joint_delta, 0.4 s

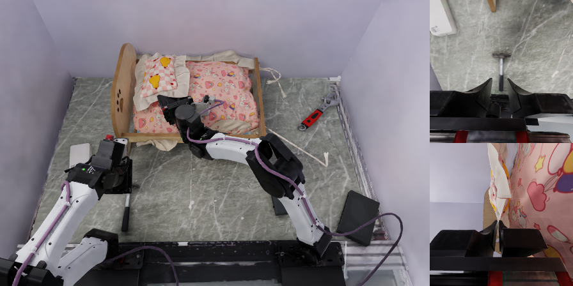R joints 49 129 90 32 28 89, 464 159 202, 93 35 -10, -7 -10 -99, 5. L joints -13 54 40 -51 -9 -13, 190 277 110, 45 5 -89, 3 -100 -4, 38. Camera -173 19 969, 52 -3 -86, -2 -100 3

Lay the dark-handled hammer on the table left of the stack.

R516474448512516516495 L500500500500500500501
